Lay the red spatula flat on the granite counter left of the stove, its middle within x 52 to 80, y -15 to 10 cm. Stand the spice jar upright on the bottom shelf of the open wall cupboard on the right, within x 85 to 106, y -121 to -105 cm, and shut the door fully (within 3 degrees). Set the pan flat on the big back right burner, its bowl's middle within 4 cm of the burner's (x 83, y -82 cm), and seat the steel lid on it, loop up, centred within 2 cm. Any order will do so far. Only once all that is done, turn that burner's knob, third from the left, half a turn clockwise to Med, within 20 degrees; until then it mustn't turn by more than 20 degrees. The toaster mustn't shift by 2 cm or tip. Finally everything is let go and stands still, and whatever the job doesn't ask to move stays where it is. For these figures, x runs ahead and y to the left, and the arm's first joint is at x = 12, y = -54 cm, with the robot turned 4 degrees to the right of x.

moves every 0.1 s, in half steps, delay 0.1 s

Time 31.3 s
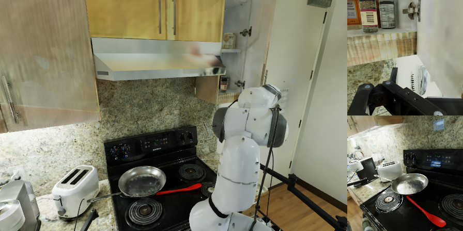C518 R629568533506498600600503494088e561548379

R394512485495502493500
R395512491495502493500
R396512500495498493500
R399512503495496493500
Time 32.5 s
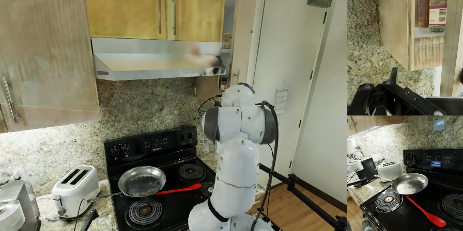C518 R587569544494498600600503506088e554547378

R464510554497496493500
R468510554497496493500
R470510553495496493500
R474510552495494493500
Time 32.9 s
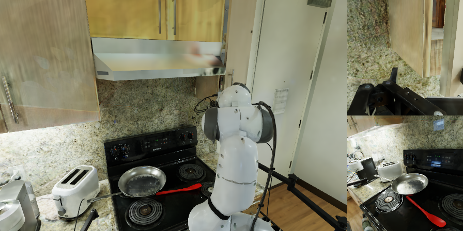C518 R581569550491498600600503509088e554549383

R479510548495494493500
R482508544496496495500
R489508537496498495500
R493508531496498495500
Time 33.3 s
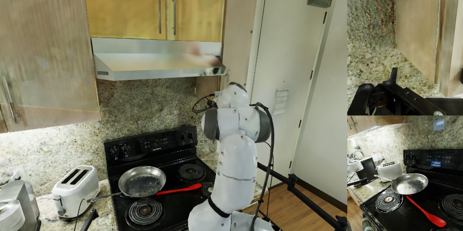C518 R577569556487498599599502513088e555551387

R495508526496500495500
R498506520494502496500
R500506515494502496500
R500506511494502496500
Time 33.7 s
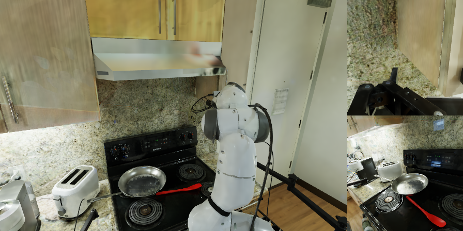C518 R576569558487498599599501513088e555552389

R507506495
R514506481
R520508455
R527508430
